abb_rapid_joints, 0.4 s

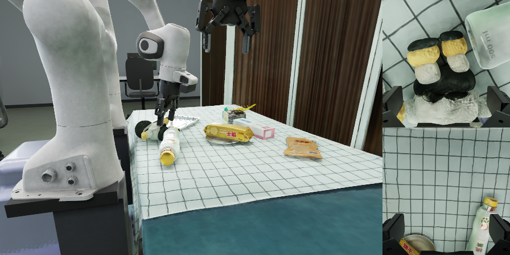R joints 0 -40 -1 -154 -1 112 45, 325 -260 309, -3 -1 -100, -100 1 3, 85. L joints -1 -6 -45 -166 -12 150 -44, 216 48 71, -15 11 -98, -57 -82 0, 85. Camera 105 -795 280, 23 94 -26, 97 -24 -1
T_ROB_R: MoveAbsJ [0.0,-40.0,-1.1,-154.1,-1.2,112.4,45.0], vmax, fine, tool0;
T_ROB_R: g_MoveTo 85.0;
T_ROB_L: MoveAbsJ [-0.6,-6.2,-44.6,-165.8,-11.8,149.9,-44.4], vmax, fine, tool0;
T_ROB_L: g_MoveTo 85.0;

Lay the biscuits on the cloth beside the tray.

T_ROB_L: MoveAbsJ [1.5,-9.1,-42.8,-153.6,-9.8,131.7,-42.2], vmax, fine, tool0;
